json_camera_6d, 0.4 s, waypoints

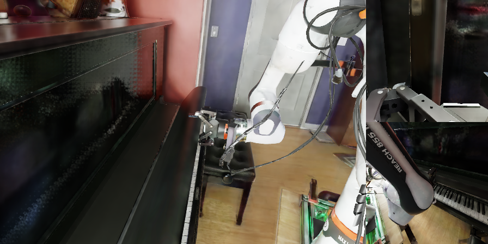R 19 15 889, -99 -8 12, 2 -90 -43, 87. Camera 611, 8 -90 -43
{"arm": {"position": [0.019, 0.015, 0.889], "rotation": [-0.142, 0.426, -0.894, 0.022, -0.901, -0.433], "gripper": 0.087}}

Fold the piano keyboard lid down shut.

{"arm": {"position": [0.028, 0.035, 0.897], "rotation": [-0.146, 0.423, -0.894, -0.087, -0.906, -0.414], "gripper": 0.087}}
